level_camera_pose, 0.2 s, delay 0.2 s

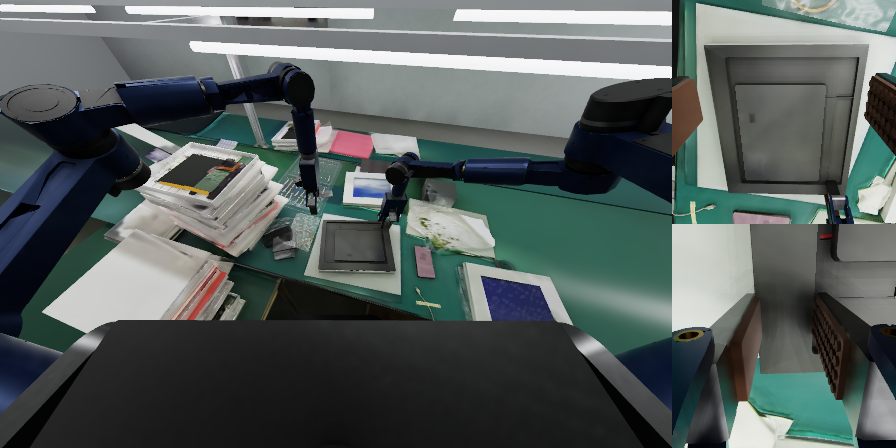R 221 672 530, -2 100 1, -100 -2 3, 25. L -72 452 447, 1 100 0, 2 0 100, 74. Base. Camera 721, 0 78 63, 100 1 0
R555668382498600501400498503025 L482613362501600500502500600074 B500500500

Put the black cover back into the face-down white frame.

R555668383498600501400498503000 L482613362501600500502500600075 B500500499
